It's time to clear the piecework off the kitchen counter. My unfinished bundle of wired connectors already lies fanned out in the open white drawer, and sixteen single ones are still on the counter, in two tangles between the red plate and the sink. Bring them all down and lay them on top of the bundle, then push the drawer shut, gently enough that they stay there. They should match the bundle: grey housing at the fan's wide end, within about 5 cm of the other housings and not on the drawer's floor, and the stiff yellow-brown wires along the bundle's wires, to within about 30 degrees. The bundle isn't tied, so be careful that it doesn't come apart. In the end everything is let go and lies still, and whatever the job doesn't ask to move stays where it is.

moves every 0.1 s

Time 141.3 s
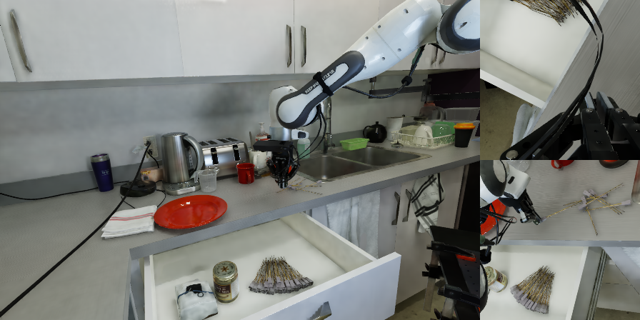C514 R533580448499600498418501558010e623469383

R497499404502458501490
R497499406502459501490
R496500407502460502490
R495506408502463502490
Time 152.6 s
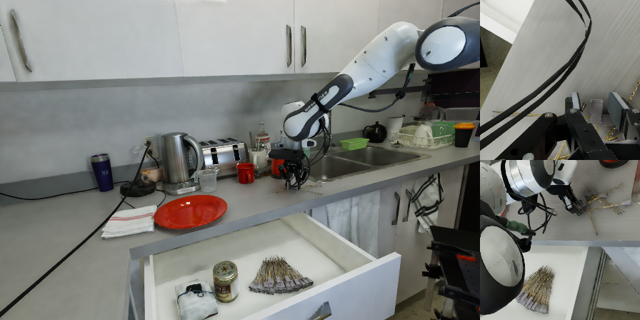C514 R549593477500600500419500559035e622477396

R497505503500499500488
R497505503500499500488
R497504503500499500475
R497502503500499500484
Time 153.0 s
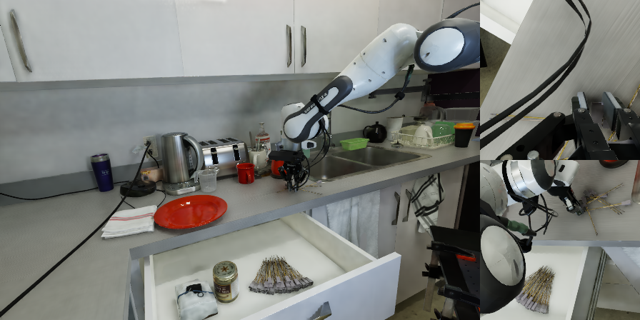C514 R549594477500600500419500559018e621478396

R497500503500499500477
R497499503500499500485
R498495502500500500488
R500492500499500500488
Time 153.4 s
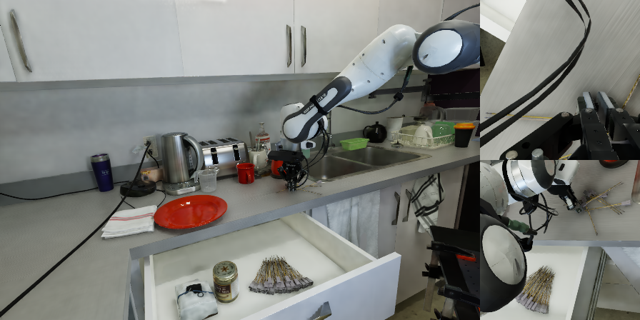C514 R548594478500600501419499558011e621478396

R501483499499500500489
R502475498
R503466495
R505458493
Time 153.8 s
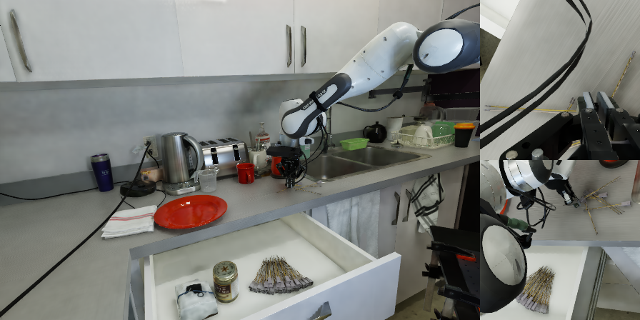C514 R546589480499600501419498558011e622478396

R507461492
R508467492
R510478492
R510488493499500497490
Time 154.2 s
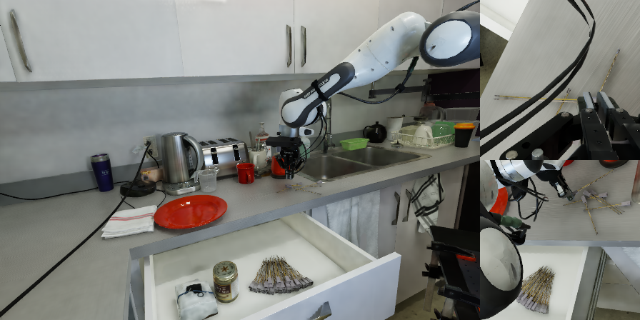C514 R546581479498600501419497558011e623475395

R510493493499500497490
R510495493499500497490
R510495494499500497490
R510495494499500497490
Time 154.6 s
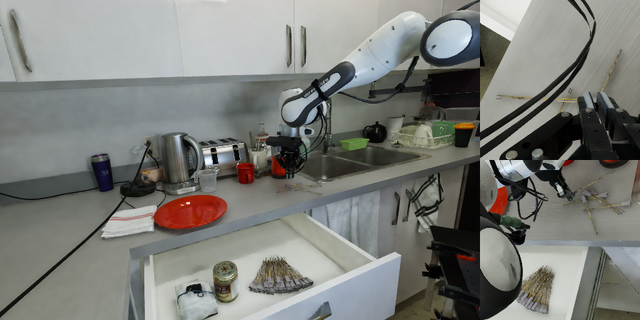C514 R546581479498600500419499558011e624475395

R508495495
R507495496
R505496497
R503498497
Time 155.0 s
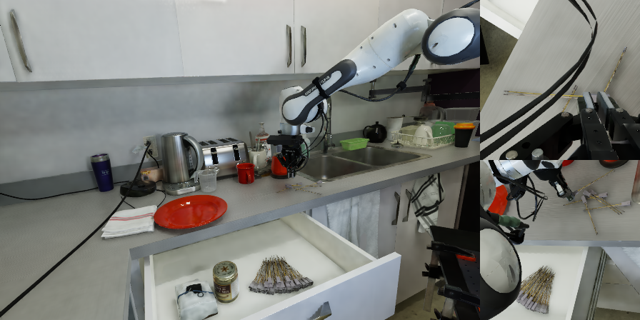C514 R548579479500600500418500558011e624474394

R502501497
R501502497
R500502498
hold
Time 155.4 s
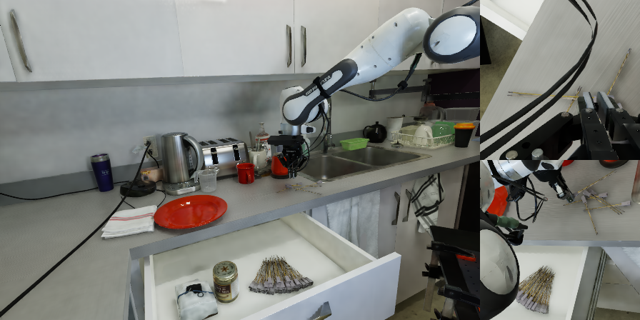C514 R549580477501600499418501558011e624474394

hold
R499500502
R499500502
R499500502
R498500502
R498500502
R498500501
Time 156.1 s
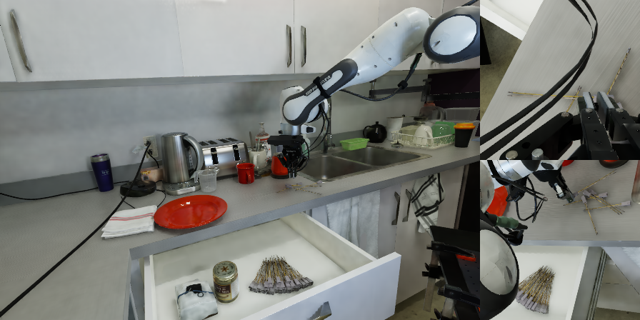C514 R548579478501600500419501558011e624473393

hold
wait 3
R498501491500495500490
R496501481499489500490
R491501457499483500490
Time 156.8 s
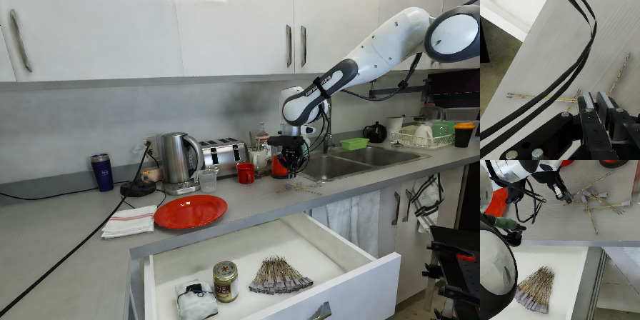C514 R547580475501600500416501555011e625473392

R488499436498479500490
R486498417498476501490
R486496406498474501490
R488496402498473501490
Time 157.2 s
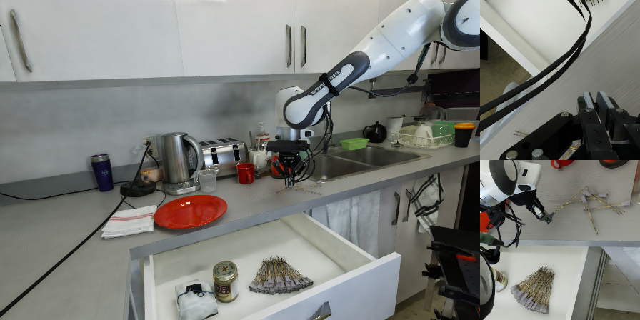C514 R541581452501600499406501535011e627467385

R491496402498473501490
R492497404498473501490
R492497407498474501490
R491502409498475501490
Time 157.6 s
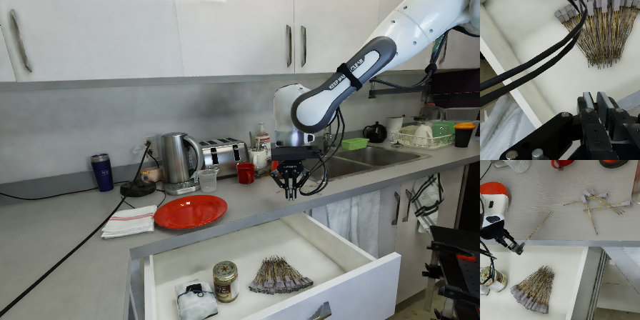C514 R535580422501600497401501510011e630462376

R490507410498476501490
R491528422498480501490
R492547434499483501490
R496570462499489501490
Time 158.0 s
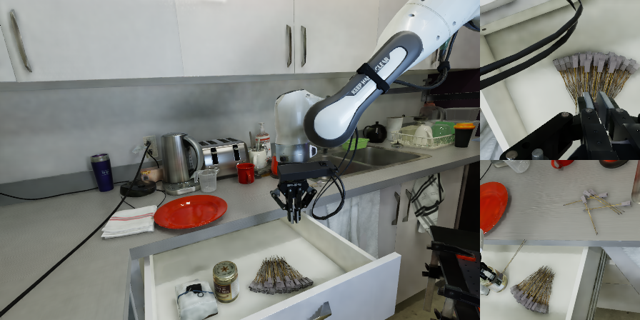C514 R532587396501600496400500491011e629461371

R498588485499493500490
R497594503499496500490
R494595511
R492582513
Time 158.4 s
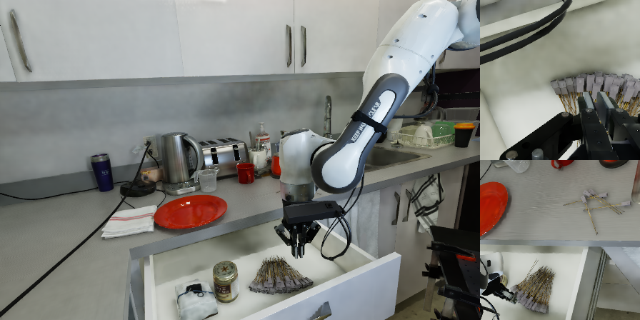C514 R534613393501600495401500488011e619469373

R490569513
R488549512
R487535510
R488524509
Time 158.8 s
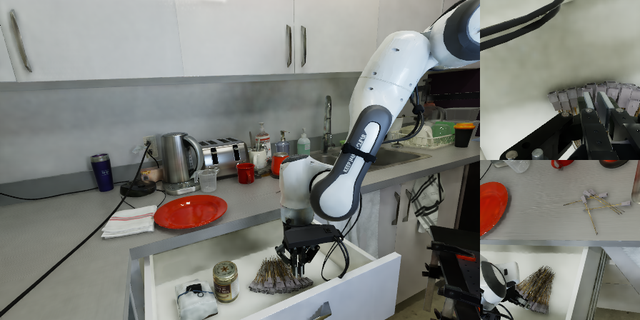C514 R534627394501600495401500488011e611477377

R489518508
R491514508
R492513508
R492511508
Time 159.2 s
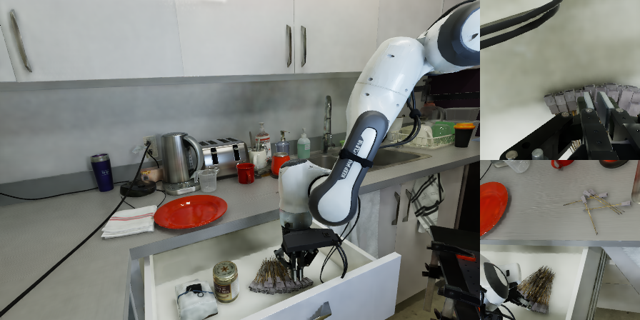C514 R533630394501600495401500488011e609479377

R493509508
R493508508
R493507507
R493507507
R493507507
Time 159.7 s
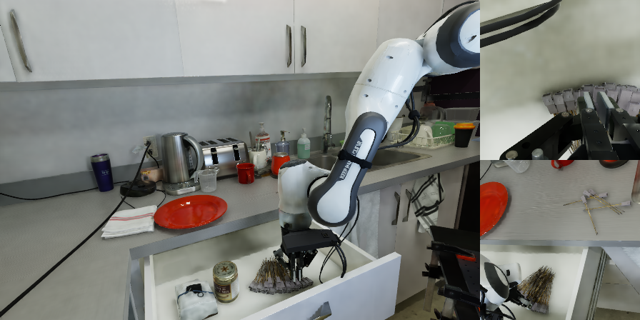C514 R532630395500600495401500487011e609480377

R495507507
R497506505
R498503502
hold
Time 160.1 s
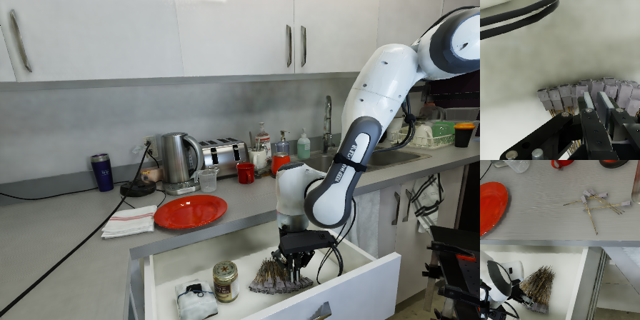C514 R531632397500600495401500486011e607482379

R500498498
R501497498
R502498497
R502498497
R502498497
R502498498
R502498498
R502498499
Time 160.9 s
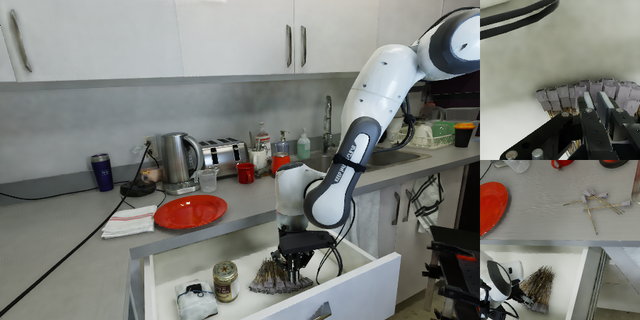C514 R531632396500600495401500486011e607483379

R502498499
R501497499
R501497499
R501497500500501500514
R501497500500501500511
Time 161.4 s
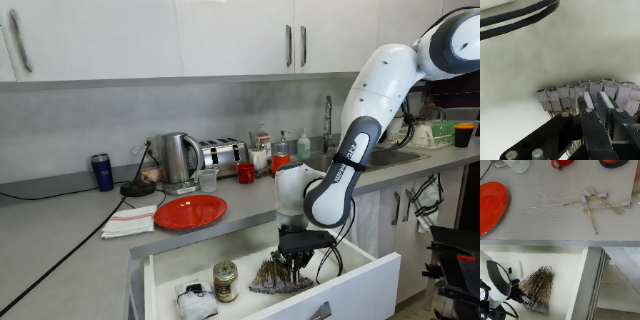C514 R531632396501600495401500486015e607482378

R501496500500501500511
R502496500
R502488499
R502479499
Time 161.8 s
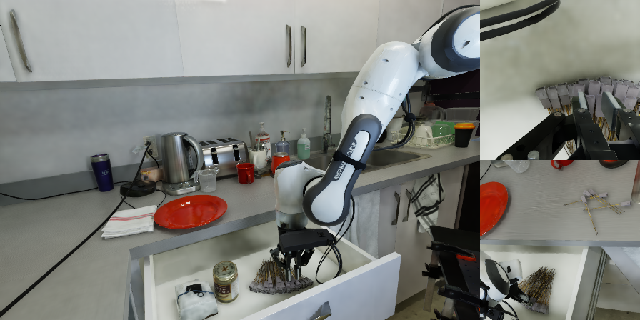C514 R530630396501600495401500486022e608481378

R503457499500498500500
R504437499501496500500
R506418502501491500508
R509406506501488501508
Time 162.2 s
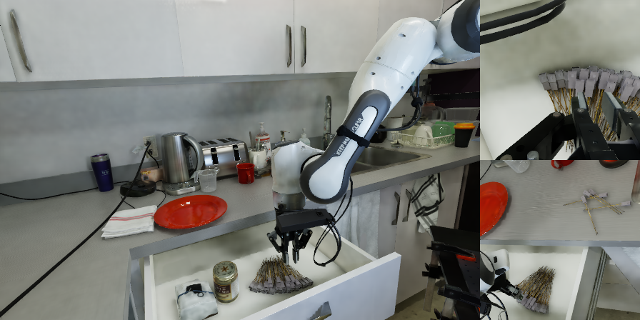C514 R529613397501600495402500482027e616473376

R514405518501485501516
R519408530501483501510
R524423548501482501518
R526436562501481501510
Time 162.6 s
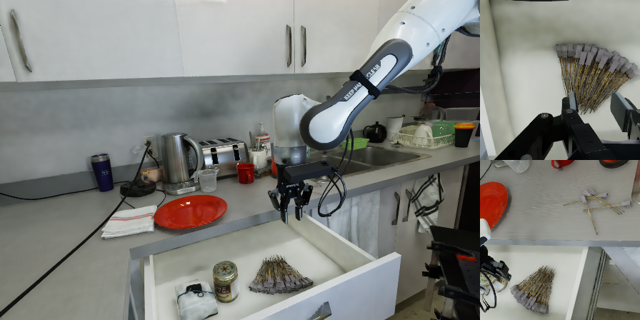C514 R533585406501600497406500466045e630461373

R527455574501481501519
R526469583501480501511
R524482589501480501520
R522491592501480501512
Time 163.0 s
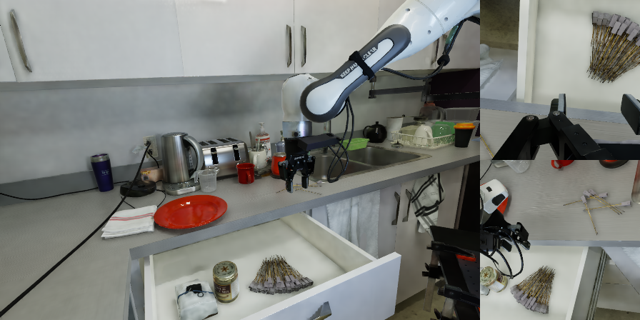C514 R543573430500600498414499449064e637458376

R520496593501480501520
R517499594501480500512
R514502593501481500518
R512503591501481500512
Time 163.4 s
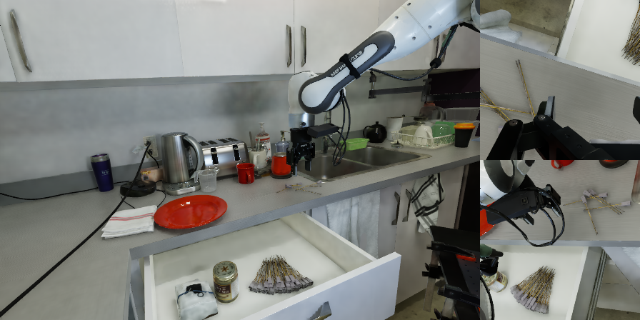C514 R552569456500600499425500434083e638461383

R508504581501482500508
R505505572500483500500
R500506555500486500500
R496507542500489500500
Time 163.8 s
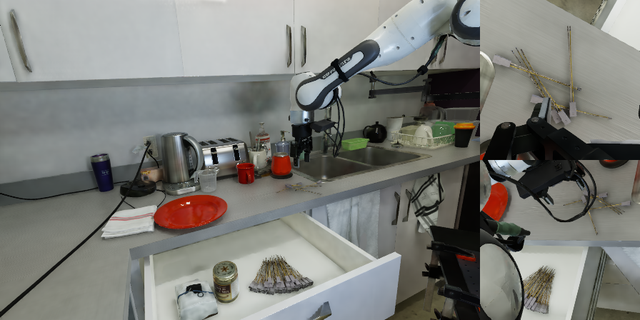C514 R557568474500600500436500423089e636465391

R492508527500493500500
R491508518500496500500
R491508512
R492507511
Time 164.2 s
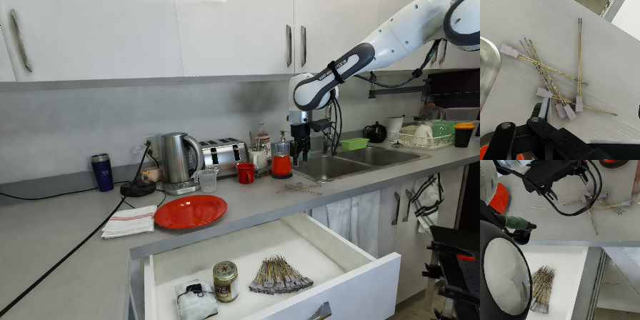C514 R557569478501600499439500421089e635467394

R493507510
R493507510
R494507509
R496506507
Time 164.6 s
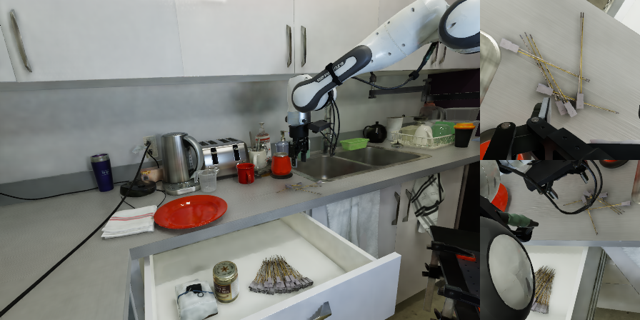C514 R555570479501600500439500420089e634468395

R498503505
R499500502
R500498501
R501497499
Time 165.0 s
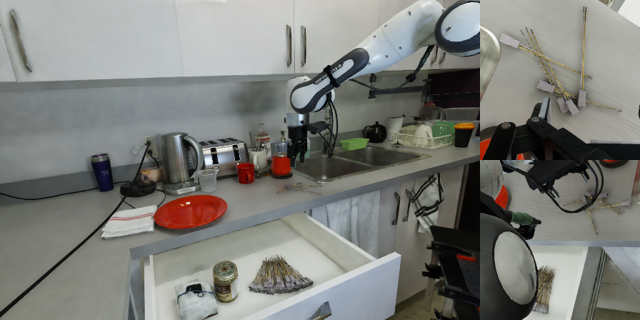C514 R555571481500600500440500420089e633470396

R502498498
R502499498
R502499498
R502499498
R502499498
R502499498
R502499498
R498506500500500500466
R495512503500500501466
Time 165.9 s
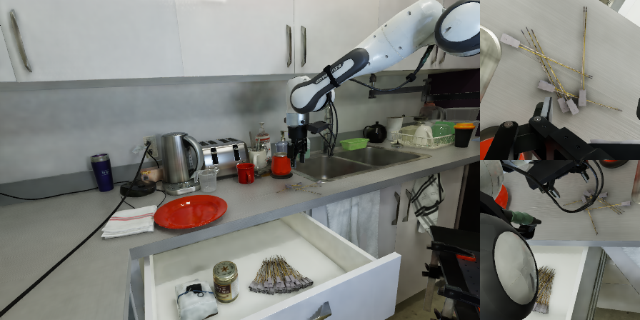C514 R555571481501600500440500420081e632470396

R488529507500500501460
R482545512500500501460
R480553513501500501460
R480555514501500501463
